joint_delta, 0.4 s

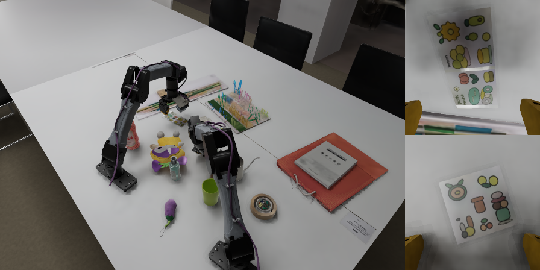R joints 54 133 100 -44 24 50, 337 50 23, 45 -6 -89, 2 -100 8, 92. L joints 9 134 116 -73 0 107, 446 382 62, -1 0 -100, -99 14 1, 91. Camera -357 -445 956, 57 45 -69, 62 -78 0

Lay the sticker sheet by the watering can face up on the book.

R507441482527482450501 L500500500500500500499
